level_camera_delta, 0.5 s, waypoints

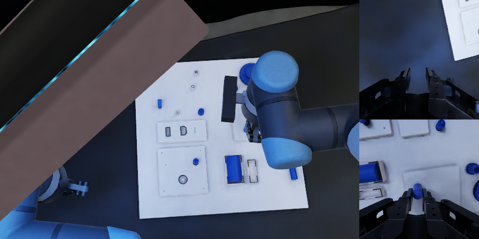R 164 998 334, 0 100 0, 10 0 100, 15. L -220 860 165, 2 100 10, 98 0 -19, 27. Camera 1058, 0 94 33, 100 0 0

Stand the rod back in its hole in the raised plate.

R500500500500500500516 L500500500501500500501
